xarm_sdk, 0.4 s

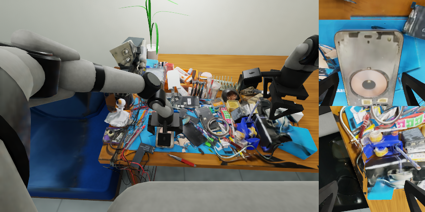R 391 -268 219, 0 0 -100, 97 -26 0, 89. L 426 42 23, -1 -1 -100, 7 100 -1, 83. Base. Camera 65 62 561, 69 0 -72, 0 -100 0
right.set_servo_cartesian([390.8, -268.0, 219.4, 179.8, 0.0, 75.0])
right.set_gripper_position(839)
left.set_servo_cartesian([425.7, 42.1, 22.7, -179.7, -0.5, 176.2])
left.set_gripper_position(788)
base.move(0.0, 0.0, 0.0)

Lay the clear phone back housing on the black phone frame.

right.set_servo_cartesian([391.0, -268.0, 219.6, 179.7, -0.1, 75.0])
left.set_servo_cartesian([425.1, 42.1, 16.9, -179.7, -0.5, 176.2])
left.set_gripper_position(773)
base.move(-0.3, 0.0, 0.0)
